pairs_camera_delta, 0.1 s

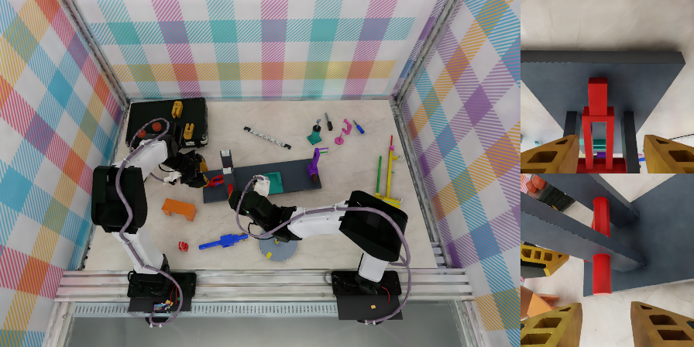R -70 73 960, -54 -33 78, 74 25 62, 31. L -187 8 1025, 52 35 77, -15 -86 49, 41. Camera 960, -1 -50 -87

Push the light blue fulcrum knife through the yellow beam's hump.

R: grip=+1 | L: position x=-4 y=+1 z=-20 rotation rx=-0.3 ry=+0.6 rz=+1.0 grip=+1
